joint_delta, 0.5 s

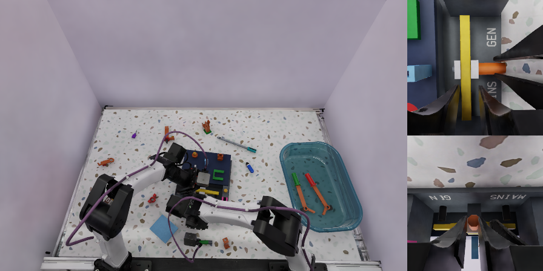R joints 68 117 82 -49 19 -105, 233 37 47, 33 -4 -94, 13 99 1, 14. L joints -27 105 65 -32 41 64, 285 58 51, -11 -69 -72, -99 13 2, 27. Camera -94 14 996, 56 1 -83, 1 -100 -1

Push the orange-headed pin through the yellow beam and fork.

R479510519490494479486 L499497499506498500501
